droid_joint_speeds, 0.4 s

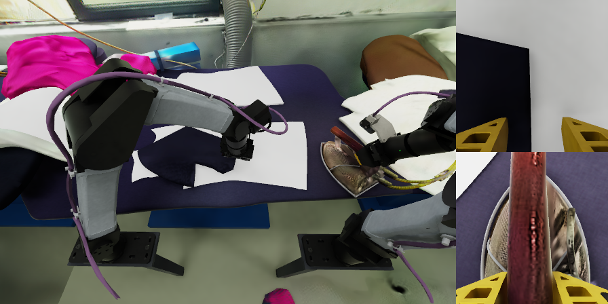R joints -39 79 47 -46 -25 -64, 244 -395 94, 42 21 -88, 47 -88 1, 27. L joints -52 119 79 -36 -13 -39, 294 -29 26, 33 -6 -94, -21 -98 -1, 35. Camera -84 -8 553, 59 2 -81, 1 -100 -1

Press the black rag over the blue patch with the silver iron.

[0.00, -0.07, 0.14, -0.11, -0.08, -0.02, 1.00, 0.13, -0.46, 0.05, -0.39, 0.04, 0.25, 0.62]
